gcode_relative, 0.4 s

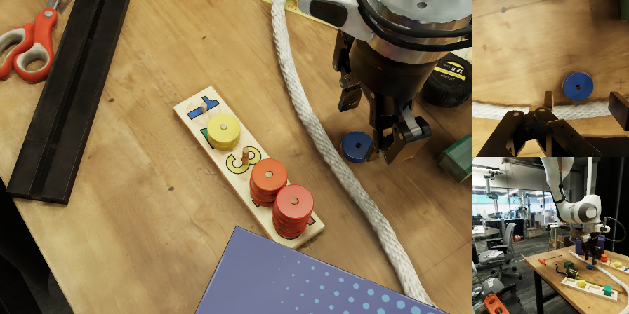R 601 4 43, 0 0 -100, 36 93 0, 58. Camera 911 149 571, -31 -35 -88, -75 66 0

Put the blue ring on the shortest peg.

G91 G1 X0.1 Y2.3 Z-16.5 A0.0 B0.1 C0.1 S57.8
